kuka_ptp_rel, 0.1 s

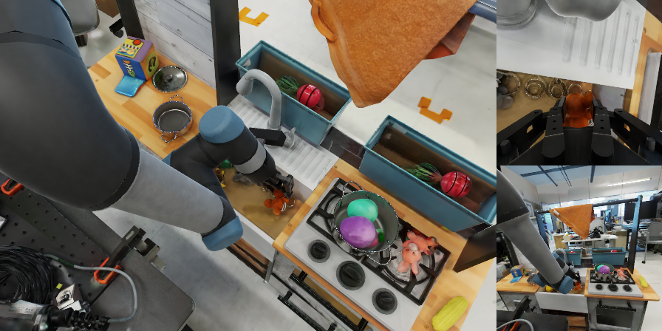R joints -203 -22 93 -184 -108 -40, 675 -229 -30, 23 -43 -87, 17 -87 47, 33. Camera 358 -390 772, 35 29 -89, 64 -77 0

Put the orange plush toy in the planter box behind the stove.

PTP_REL {A1 -0.59, A2 -0.89, A3 0.39, A4 1.37, A5 1.78, A6 -0.22}
GRIP(0.2)
